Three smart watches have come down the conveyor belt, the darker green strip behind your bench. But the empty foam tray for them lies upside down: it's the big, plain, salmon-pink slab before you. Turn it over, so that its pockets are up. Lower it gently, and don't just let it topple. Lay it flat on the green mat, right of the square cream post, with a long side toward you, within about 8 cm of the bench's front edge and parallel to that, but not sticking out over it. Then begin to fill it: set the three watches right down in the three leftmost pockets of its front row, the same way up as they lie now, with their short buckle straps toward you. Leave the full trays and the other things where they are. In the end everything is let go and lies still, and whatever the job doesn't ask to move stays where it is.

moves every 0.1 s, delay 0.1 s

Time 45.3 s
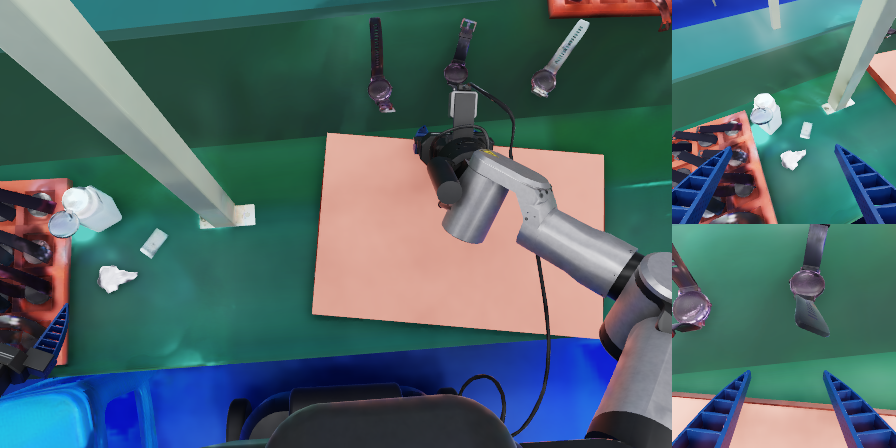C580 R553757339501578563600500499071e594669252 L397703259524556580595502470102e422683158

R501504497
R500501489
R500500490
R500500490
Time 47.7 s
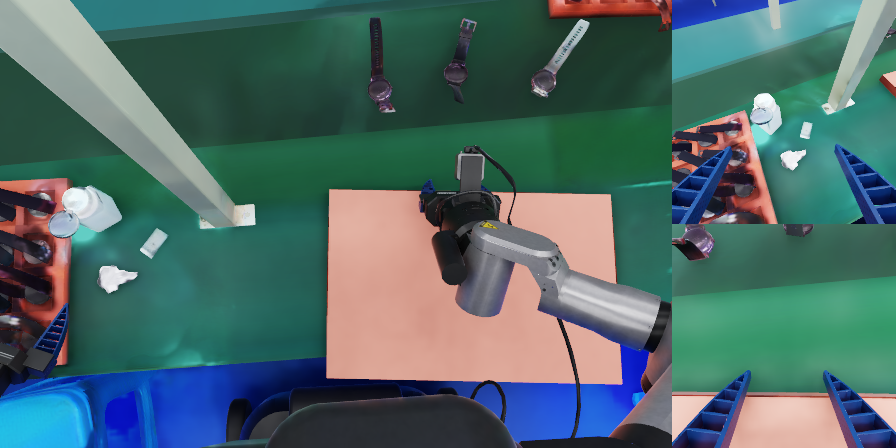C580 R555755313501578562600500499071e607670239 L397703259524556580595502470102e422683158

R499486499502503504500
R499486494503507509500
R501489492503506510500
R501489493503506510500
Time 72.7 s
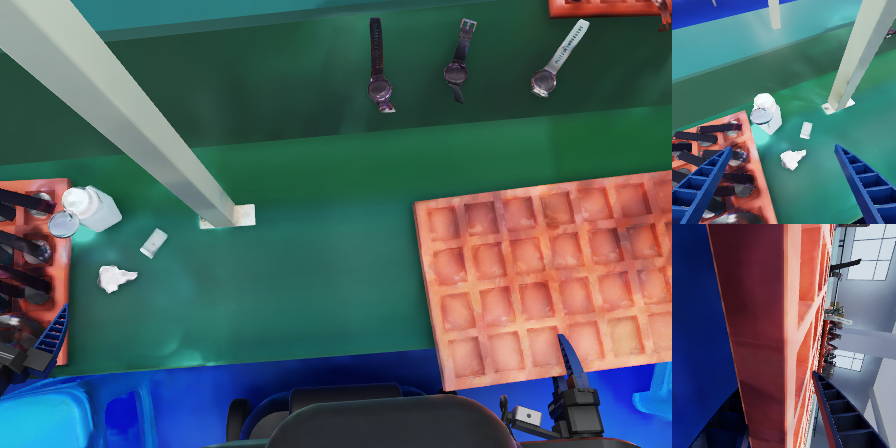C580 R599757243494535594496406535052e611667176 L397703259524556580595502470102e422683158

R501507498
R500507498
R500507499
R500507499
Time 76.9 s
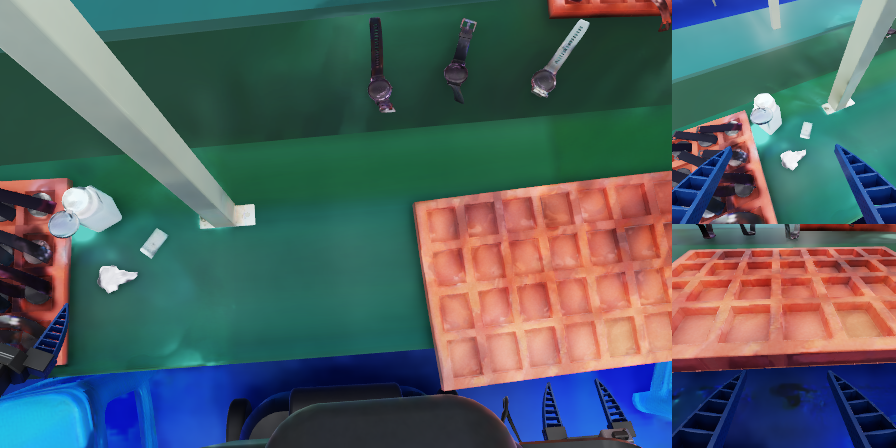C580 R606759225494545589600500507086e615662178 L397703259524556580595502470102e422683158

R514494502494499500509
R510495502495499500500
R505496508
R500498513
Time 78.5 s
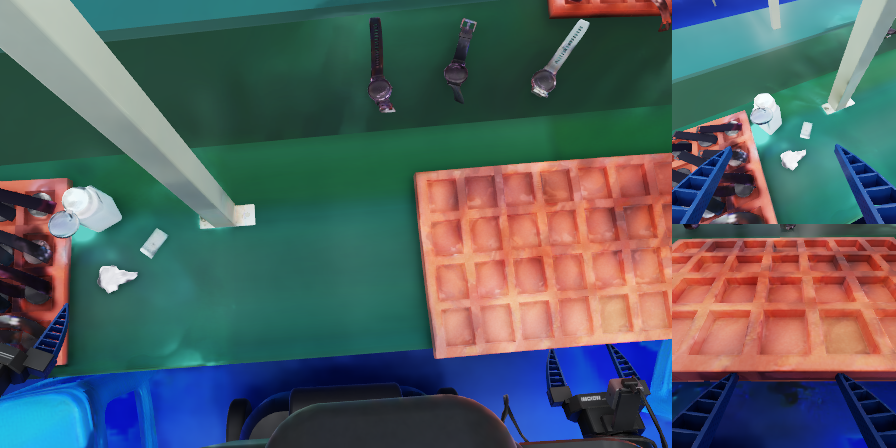C580 R609758242493551586600500507095e622655186 L397703259524556580595502470102e422683158

R499497513
R500497513
R500498515
R500498518
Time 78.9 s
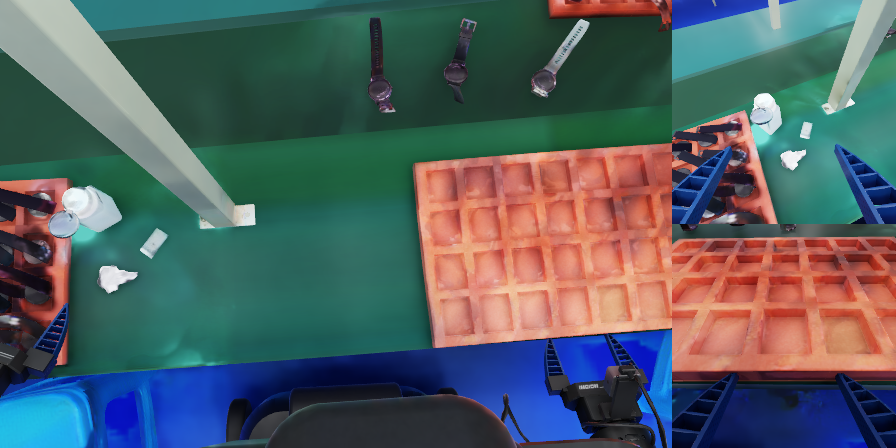C580 R609758246493551586600500507095e623655188 L397703259524556580595502470102e422683158

R499498518
R499497518
R499497513
R500497512
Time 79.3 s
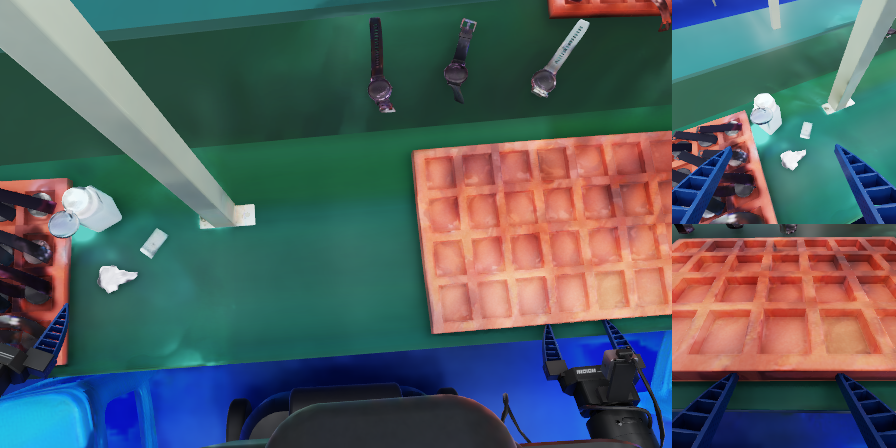C580 R608758252493551586600500508095e623655190 L397703259524556580595502470102e422683158

R500498513
R500491510
R500486503
R500484499
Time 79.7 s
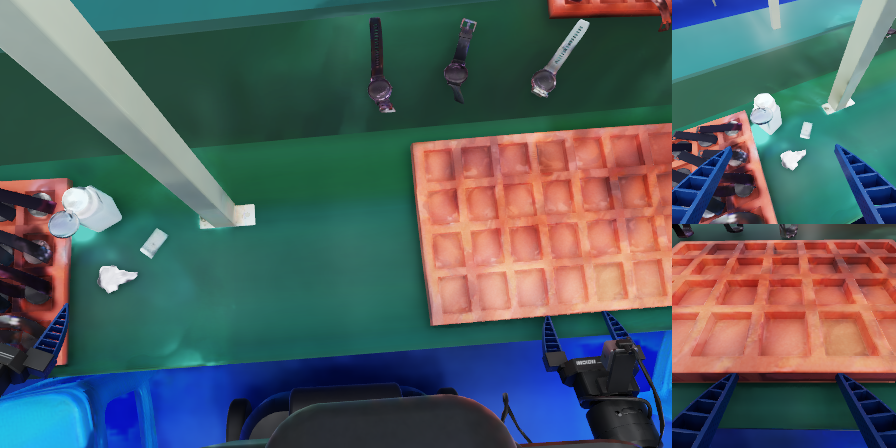C580 R608756254493551586600500508095e624653191 L397703259524556580595502470102e422683158

R500486498
R500486501
R500485503
R500484504
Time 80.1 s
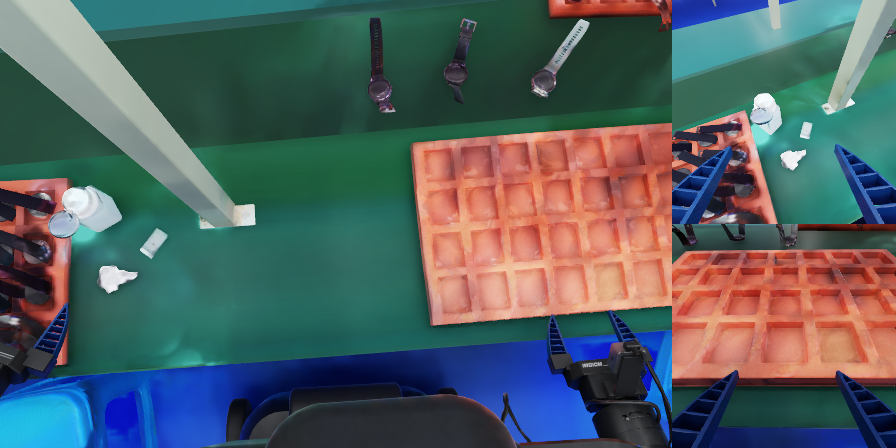C580 R608750254493551586600500508095e626648192 L397703259524556580595502470102e422683158

R500484504
R500490503
R500496502e499498496
Re499500495
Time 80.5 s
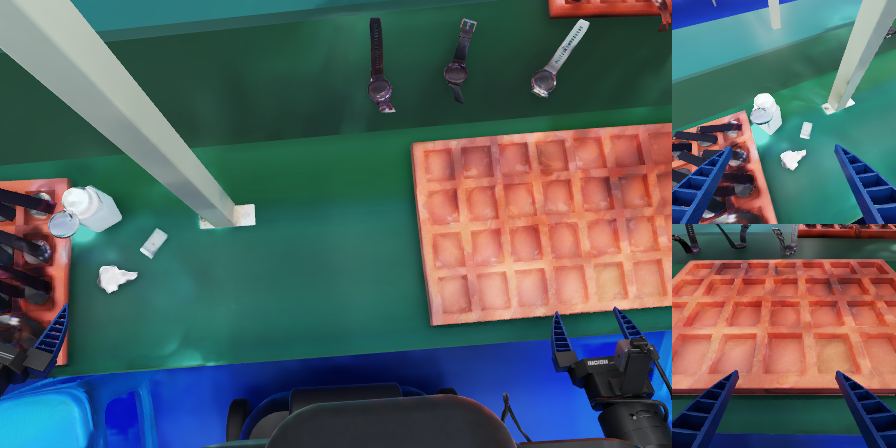C580 R608746255493551586600500508095e627644193 L397703259524556580595502470102e422683158

hold
hold
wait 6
R500500502501500499500e499502499
R503500508502501498500e499505500
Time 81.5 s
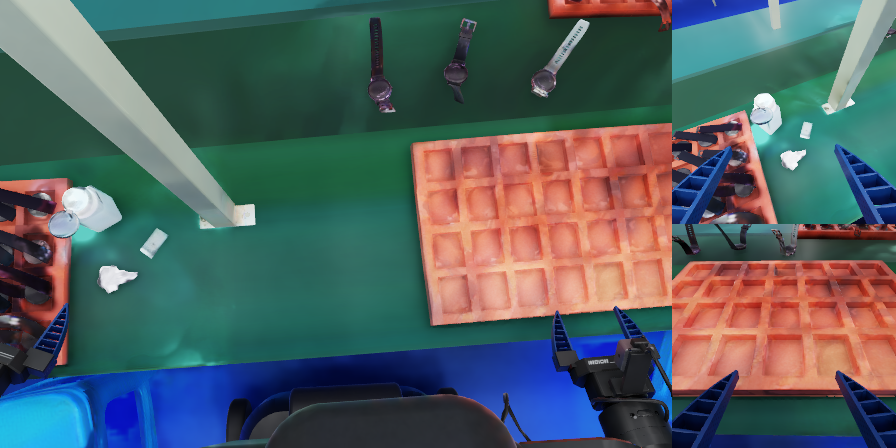C580 R608746255493550586600500508095e626645192 L397703259524556580595502470102e422683158

R506500518503503497500e499508502
R510499527505505495500e498512505
R510499535506506494500e498516507
R511499540506507494500e497519509
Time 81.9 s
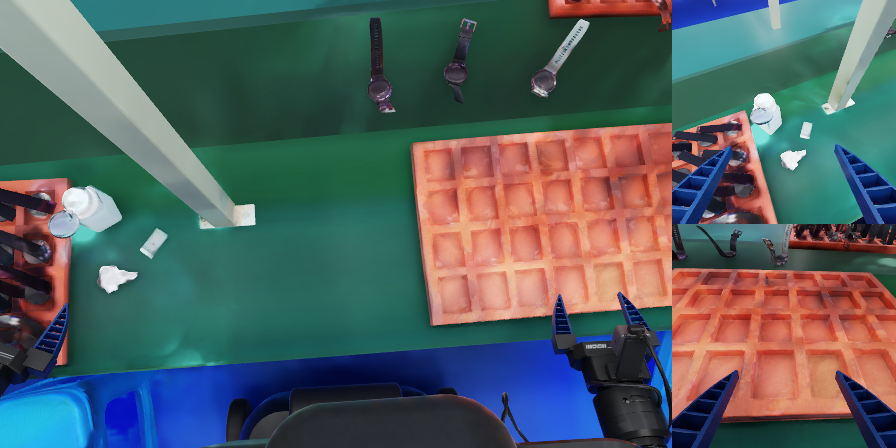C580 R610746263501546589600494502095e626648193 L397703259524556580595502470102e422683158

R510498545506508494500e496521511
R509497550505509494500e495523515
R506497553504509495500e493524518
R500497555504508496500e492526521
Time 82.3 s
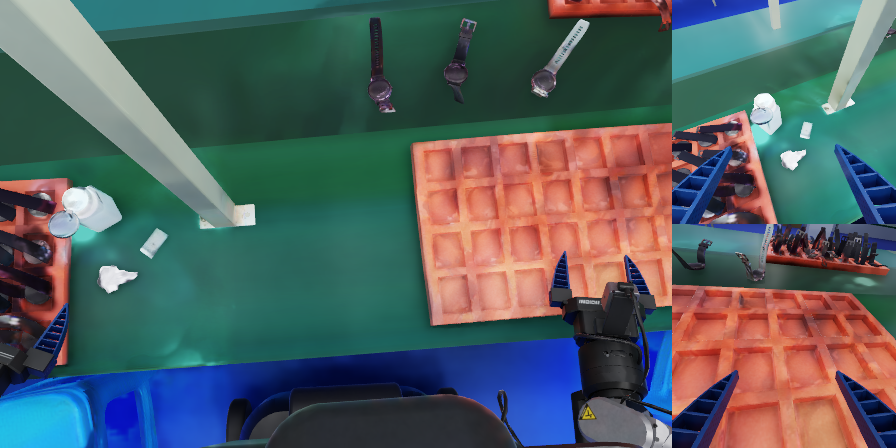C580 R614746284518539590598484488095e623658199 L397703259524556580595502470102e422683158

R495498555502508497500e490526525
R489497556500508499500e488525528
R481496557499506500500e486524531
R472496557498504502500e484523535
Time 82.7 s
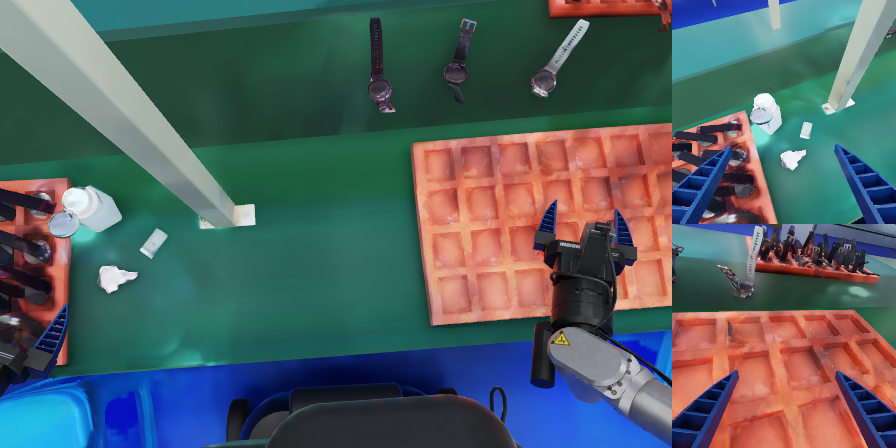C580 R609747305529539587596481477095e618668209 L397703259524556580595502470102e422683158

R463495555497502504500e482520537
R455493554496499505500e481517538
R447491552494497505500e479514539
R439487549494494506500e478510539
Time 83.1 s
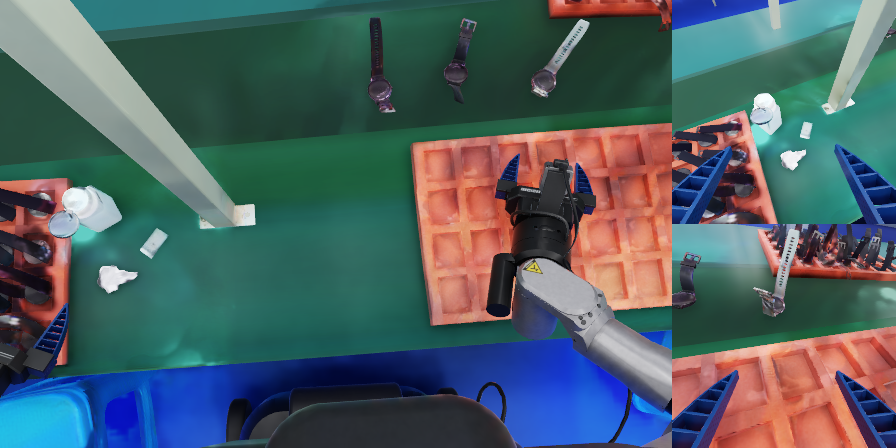C580 R590746325526549583597484479095e610675224 L397703259524556580595502470102e422683158

R433483545495491507500e478507538
R431481540495490506500e477503536
R429478535495488506500e477501535
R430475529496487506500e478498531
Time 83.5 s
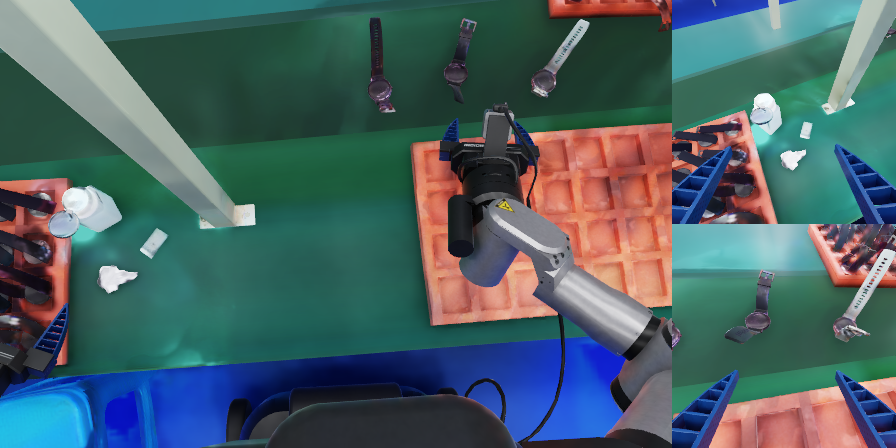C580 R561740339509559580600491496095e600677237 L397703259524556580595502470102e422683158

R435473523497487506500e480497527
R440475517498488505500e482496524
R449477513499489504500e484495521
R458481508498491502500e486496516
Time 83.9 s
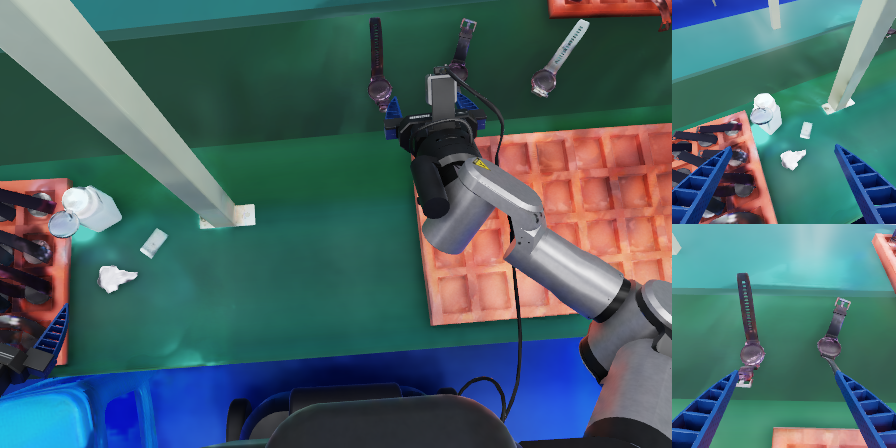C580 R535730345490562578599498515095e593676247 L397703259524556580595502470102e422683158

R470486505499493502500e489497512
R482491504500496501500e495498507
R495497501e498499503
hold
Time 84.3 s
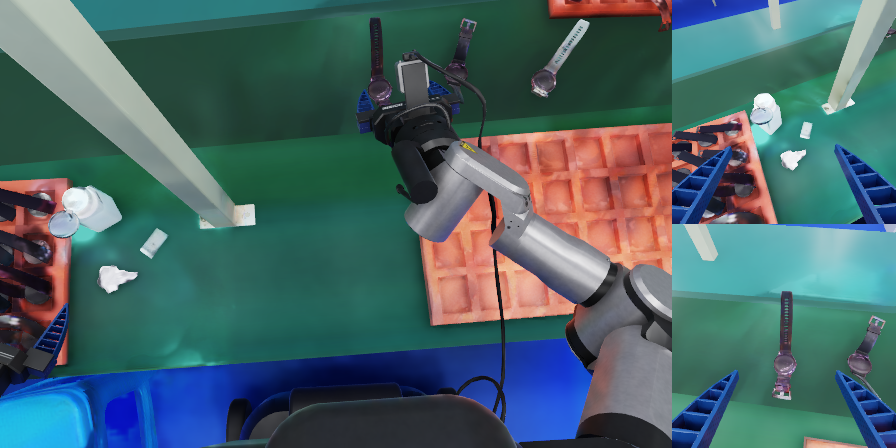C580 R527726346484563576598500521095e589675250 L397703259524556580595502470102e422683158

hold
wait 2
R500507502499500500492
R499512505500500500492
R499514506500501500495
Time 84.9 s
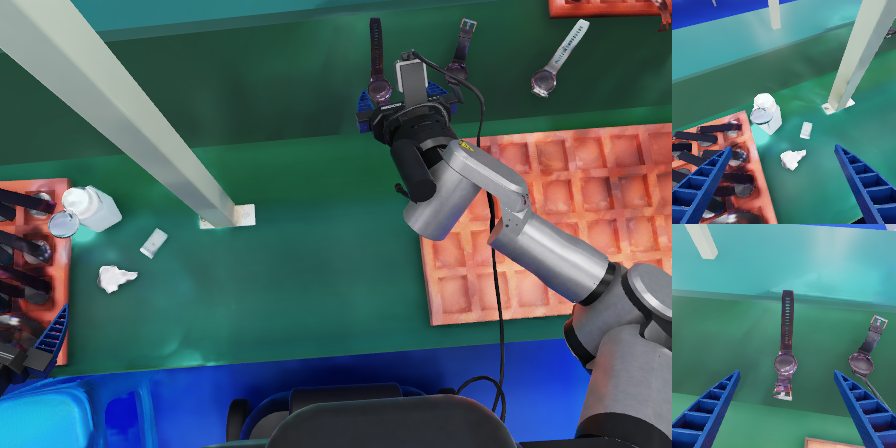C580 R527727347484563576598500521090e589676251 L397703259524556580595502470102e422683158

R499514506
R500514506
R500514506
R500514506
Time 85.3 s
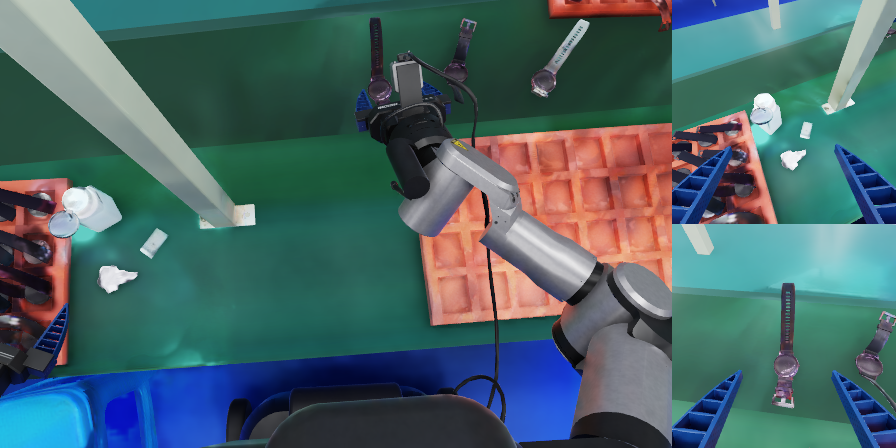C580 R526734349484563576598500520088e585677251 L397703259524556580595502470102e422683158

R500508504
R500508504500501500490
R499511506500501500490
R499514506500501500494
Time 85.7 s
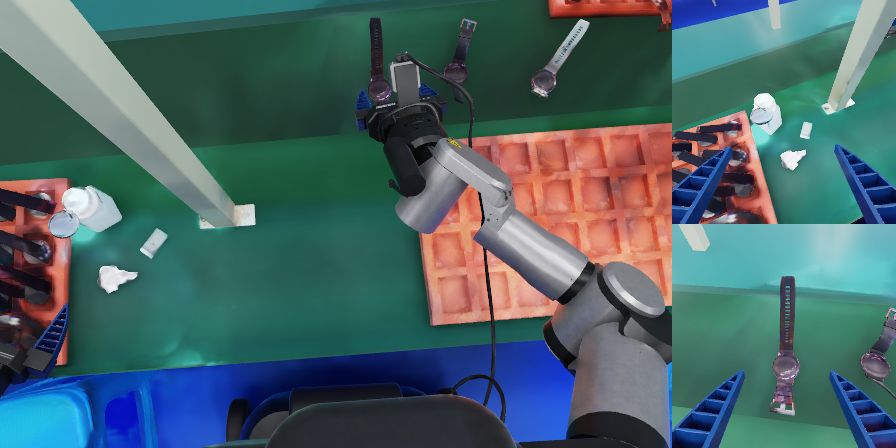C580 R526738351485563576598500520079e582678251 L397703259524556580595502470102e422683158

R500513507
R500514506
R500514506
R500514506
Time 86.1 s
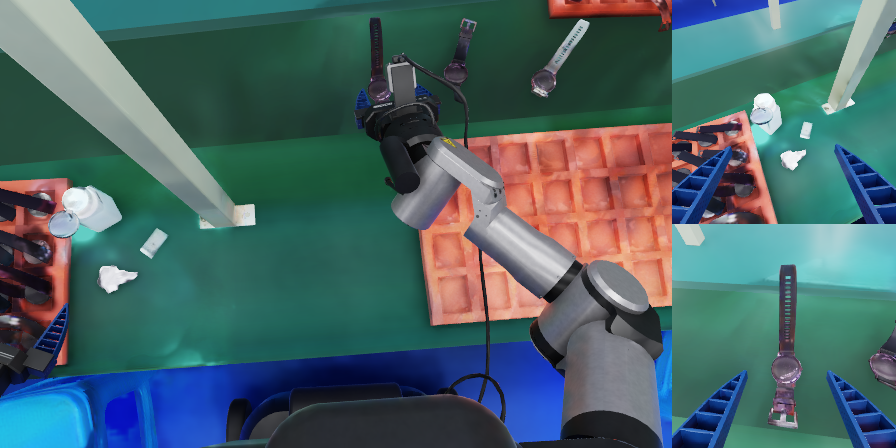C580 R525743353485563576598500519078e579680252 L397703259524556580595502470102e422683158

R500508504
R500508504500501500490
R499511506500501500490
R500514506500501500495
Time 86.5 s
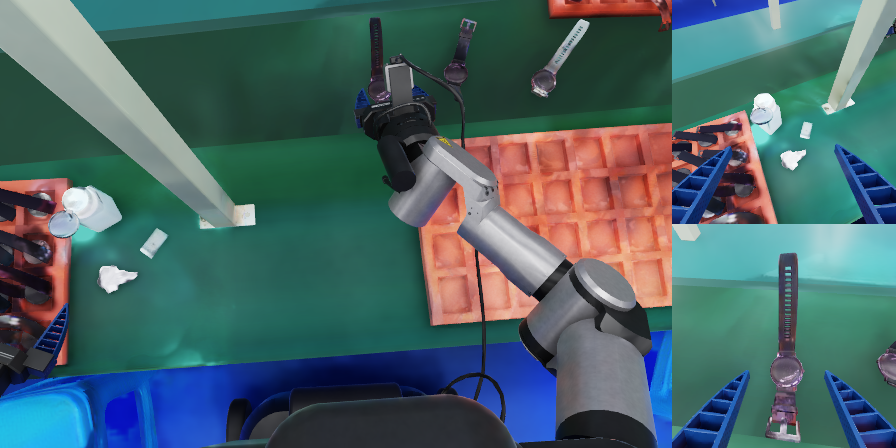C580 R525748355485563576598500519069e575680252 L397703259524556580595502470102e422683158

R500513507
R500514506
R499513506
R500514506
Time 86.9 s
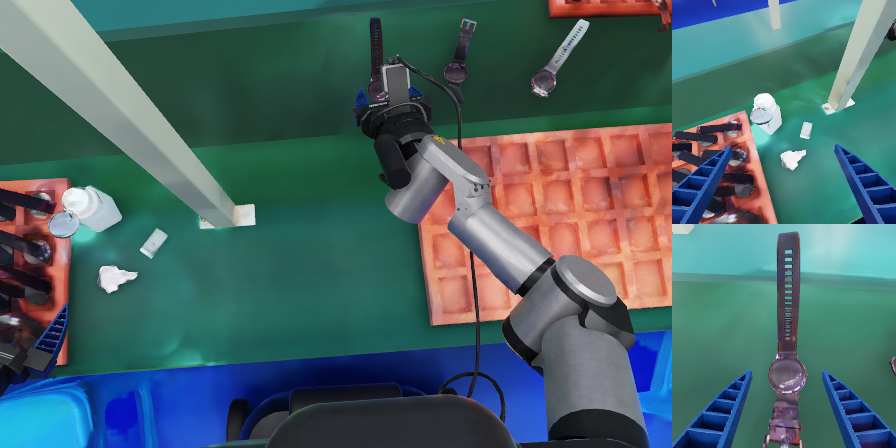C580 R524753358485563576598501518069e570681253 L397703259524556580595502470102e422683158

R500508504
R501506503
R500507503
R500509503500501499495
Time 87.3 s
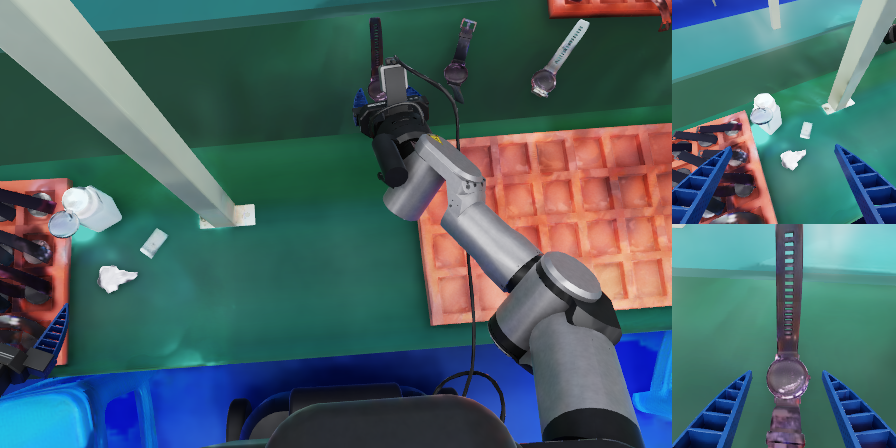C580 R524756359485563576598500518069e566680254 L397703259524556580595502470102e422683158

R500509503500501499495
R500504503500500500460
R502501502500500500460
R501499501500500500460
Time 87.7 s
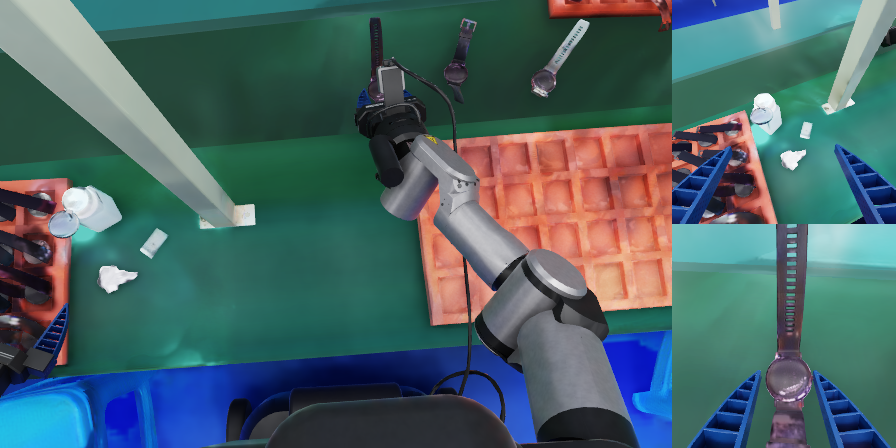C580 R524759360486563576598500518043e562680255 L397703259524556580595502470102e422683158

R501500500500500500460
R501500500500500500460
R501500501500500500460
R501494499
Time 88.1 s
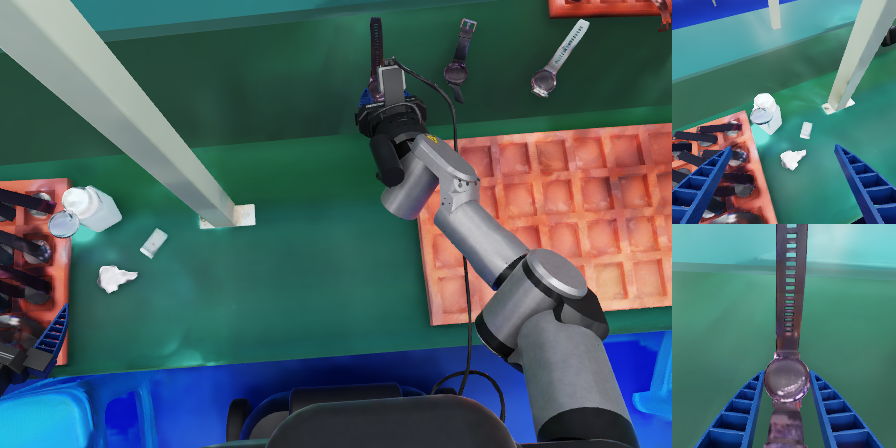C580 R524759360486563576598500518043e563680255 L397703259524556580595502470102e422683158

R501488497
R499487496
R499489493
R500490490
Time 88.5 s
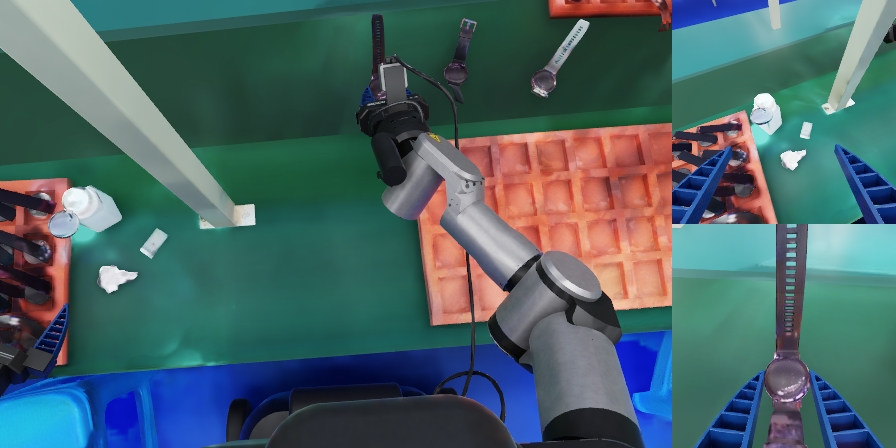C580 R524754358486563576598500518043e568680254 L397703259524556580595502470102e422683158

R500491489
R500491489
R500493492
R500492493
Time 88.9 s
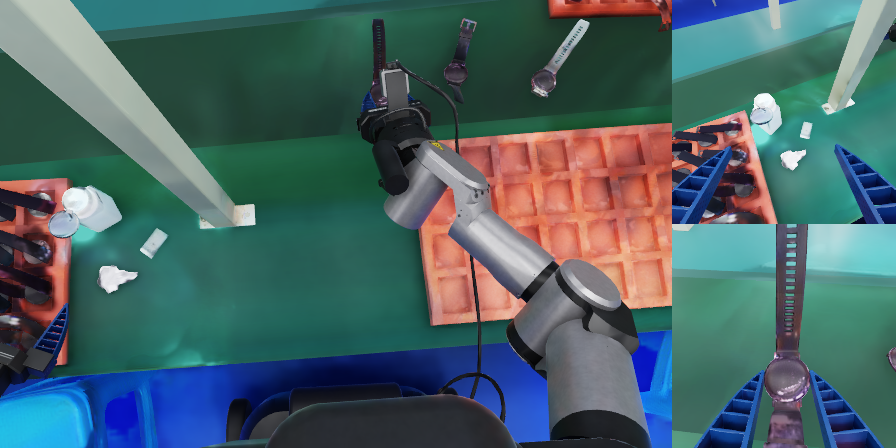C580 R524751354486563576598500518043e574681251 L397703259524556580595502470102e422683158

R501491491
R500490490
R501490490
R500492493
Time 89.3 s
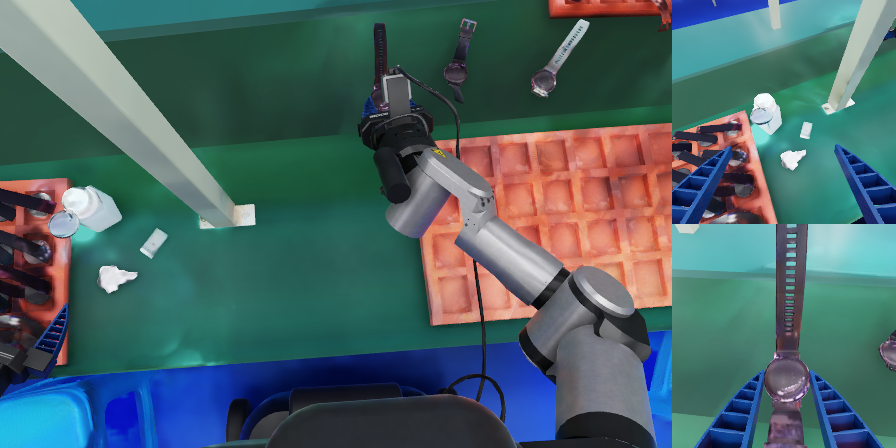C580 R525747350486563576598500518043e577682250 L397703259524556580595502470102e422683158

R501496498
hold
hold
hold
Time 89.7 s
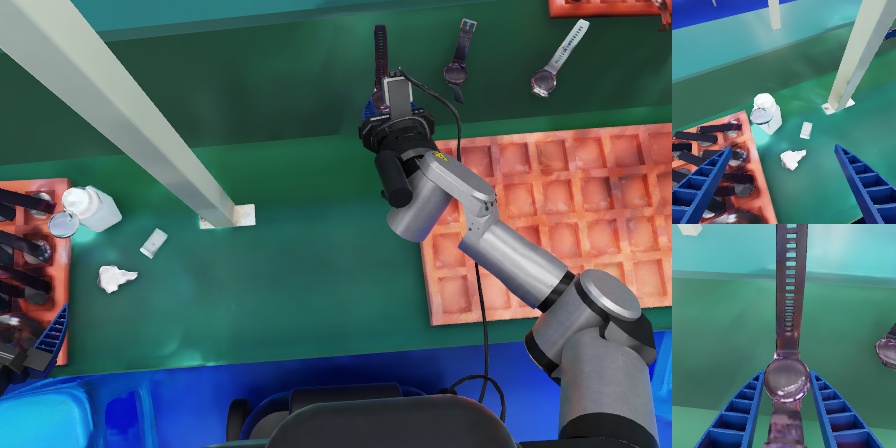C580 R525746349486563576598500518043e580682249 L397703259524556580595502470102e422683158

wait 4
R503500498501500499490e502500499
R511501493502500497490e510499496
R522503484503500493490e520497492
R532504474504500490490e530494488
R536505462504499490490e538490484
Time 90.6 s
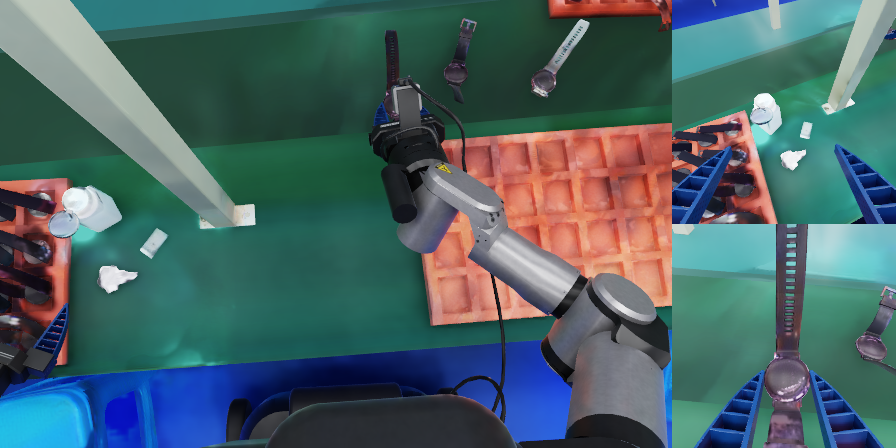C580 R534746345492560580598491516043e587680246 L397703259524556580595502470102e422683158

R538507449504497491490e544485480
R539507437503497492490e546480476
R539507424501497495490e546475473
R535503415499497499490e544469471
